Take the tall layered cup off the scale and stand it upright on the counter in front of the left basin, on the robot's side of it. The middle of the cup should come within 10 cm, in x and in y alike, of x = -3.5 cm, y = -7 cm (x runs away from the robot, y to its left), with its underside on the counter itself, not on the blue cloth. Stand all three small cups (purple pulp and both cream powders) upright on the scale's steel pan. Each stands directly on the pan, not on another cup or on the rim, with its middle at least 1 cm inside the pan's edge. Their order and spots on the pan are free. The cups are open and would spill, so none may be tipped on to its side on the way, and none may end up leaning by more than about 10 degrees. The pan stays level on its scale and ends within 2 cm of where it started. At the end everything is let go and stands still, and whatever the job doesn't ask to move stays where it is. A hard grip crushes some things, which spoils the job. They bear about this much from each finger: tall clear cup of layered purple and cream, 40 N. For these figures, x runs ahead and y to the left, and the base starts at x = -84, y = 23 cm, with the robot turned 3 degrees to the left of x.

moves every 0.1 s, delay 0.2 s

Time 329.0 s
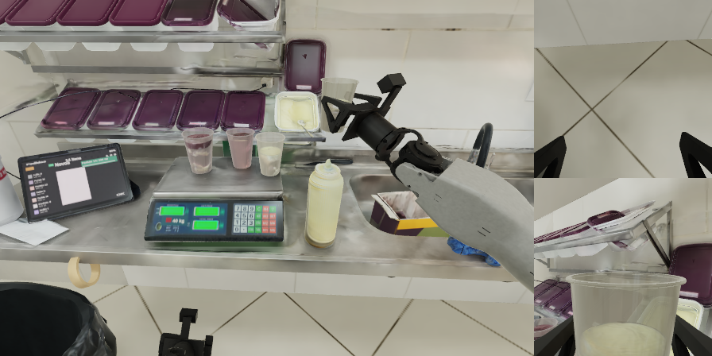C529 R531530398448462576582500557069e628594284 L441693361497564576599509496089e447657211 E500529

R460496492501505500500
R461501494501507500500
R463505495500507499500e465513514
R462509494500506499500e464516512
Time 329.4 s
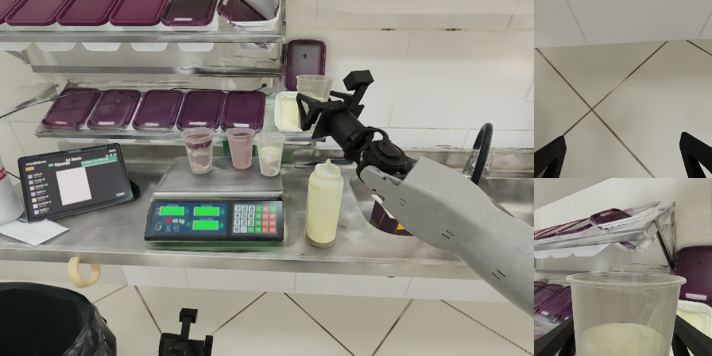C529 R518528397456462582588501547069e618595290 L441693361497564576599509496089e447657211 E500529

R462513494500507500500
R465518496499506500500
R468522495500506500500
R471527495500507499500
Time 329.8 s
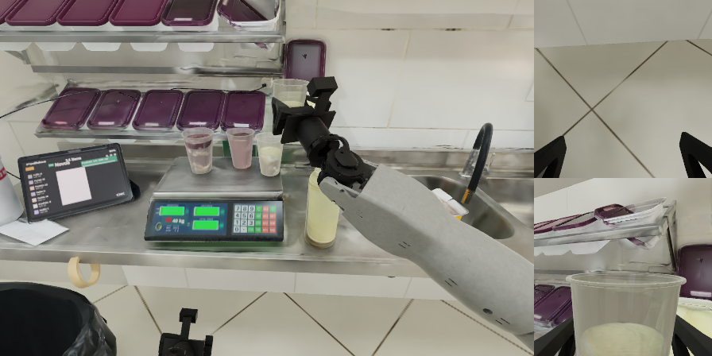C529 R505531395465462586593500538069e606600295 L441693361497564576599509496089e447657211 E500529

R476527496500507499500
R477530496499505499500e471526494
R481533497500506500500e469530490
R482536498499506501500
